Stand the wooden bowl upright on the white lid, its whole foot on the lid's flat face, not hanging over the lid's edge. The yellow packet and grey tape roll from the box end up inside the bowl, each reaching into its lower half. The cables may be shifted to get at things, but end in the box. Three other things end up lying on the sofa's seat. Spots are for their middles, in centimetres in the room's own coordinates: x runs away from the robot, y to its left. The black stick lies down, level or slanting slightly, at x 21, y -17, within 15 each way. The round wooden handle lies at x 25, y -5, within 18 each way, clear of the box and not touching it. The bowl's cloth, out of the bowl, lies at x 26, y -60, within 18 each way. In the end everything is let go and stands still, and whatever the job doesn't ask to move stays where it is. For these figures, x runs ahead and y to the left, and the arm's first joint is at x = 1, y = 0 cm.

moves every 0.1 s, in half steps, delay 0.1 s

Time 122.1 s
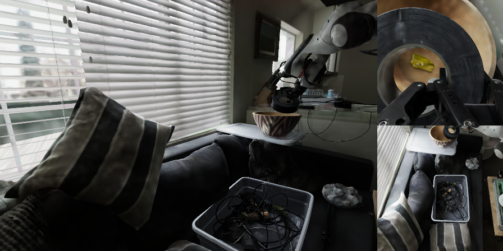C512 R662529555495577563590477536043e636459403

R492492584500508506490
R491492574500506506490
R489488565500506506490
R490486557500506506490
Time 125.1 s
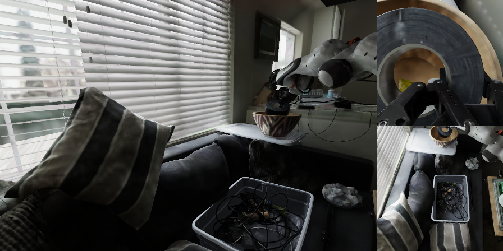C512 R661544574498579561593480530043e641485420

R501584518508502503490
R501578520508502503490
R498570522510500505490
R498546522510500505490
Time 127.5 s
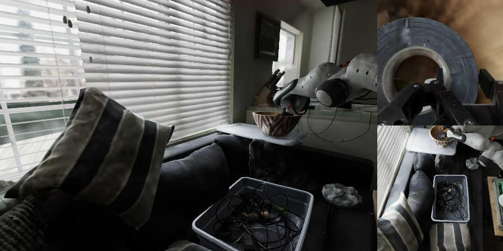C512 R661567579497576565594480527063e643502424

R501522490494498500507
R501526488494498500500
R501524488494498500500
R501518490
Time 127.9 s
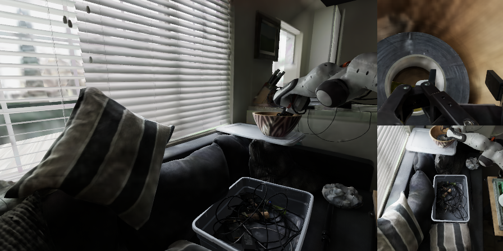C512 R661569578497577564594480528066e644502424

R501510492
R498504494
R500500494
R500498496
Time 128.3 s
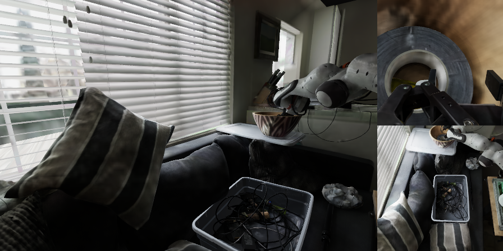C512 R661570578496577563594481529066e644502424

R502498496
R502496496
R502496496
R500496496
R500496496
R500496498
R500496498
hold
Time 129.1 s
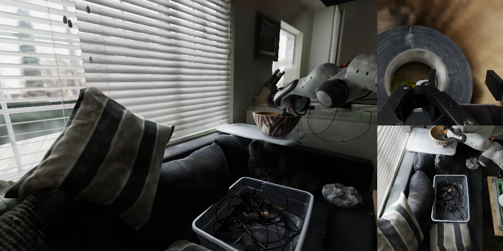C512 R661570577496578563594481529066e644502424

hold
hold
hold
hold
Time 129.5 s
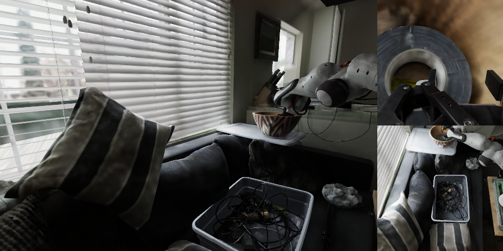C512 R661570577496578563594481529066e644502424

hold
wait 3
R501454488
R500410476
R499370460
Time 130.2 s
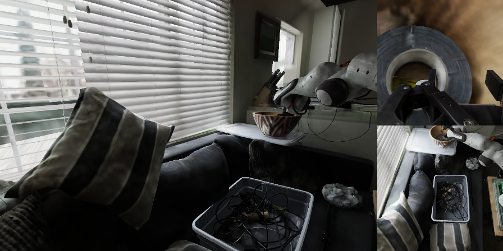C512 R661567577497578563594480529066e642497423

R496350446
R493368409496494502500
R493396379492488501500
R492442363490484501492
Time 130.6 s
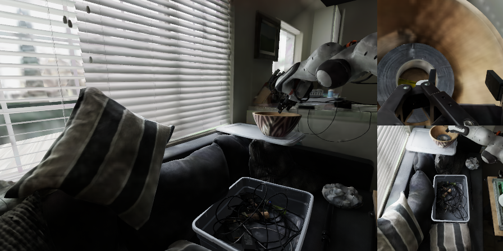C512 R661543568496577564593479531065e638477415

R490476361490484501492
R490494367492484501494
R489498401498488502500
R484498411500486502500
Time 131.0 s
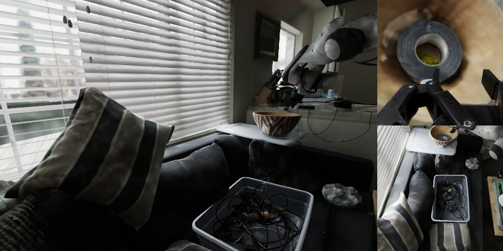C512 R661542552491581558590481540058e637462406

R482494416502484502500
R482494412504484500500
R489488435506488500500
R483490437506486500495
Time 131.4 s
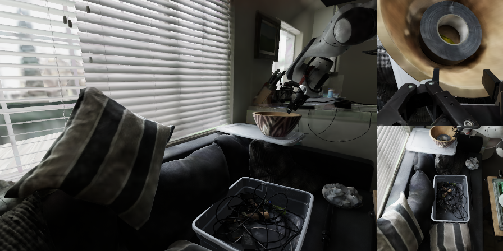C512 R657545537485583554585483550058e638452398

R477494436504484500495
R473500432504482498495
R482494451506486498500
R477498454506486498500
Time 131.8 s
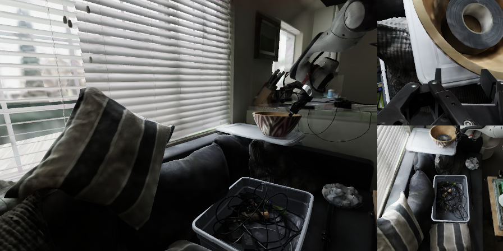C512 R652548527480584550579484559053e640447392

R473502456506484498500
R465508451504480498500
R476502468506486498500
R474504470504484498500
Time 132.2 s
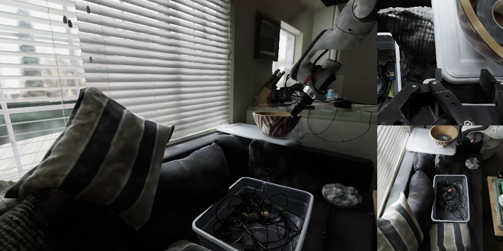C512 R644553516474586544571486569053e641444387

R470508470504482498500
R463516463504480498500
R474508478504486498500
R474512478504484498500
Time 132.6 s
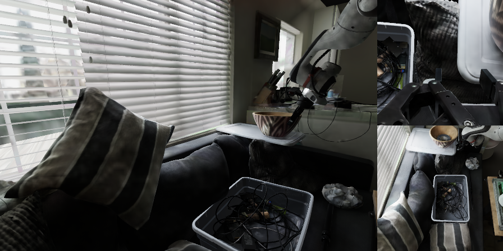C512 R638558508470587540563486577053e641442385

R472516478502482498500
R466526473502480500500
R475516486502486500500
R477522488502486500500
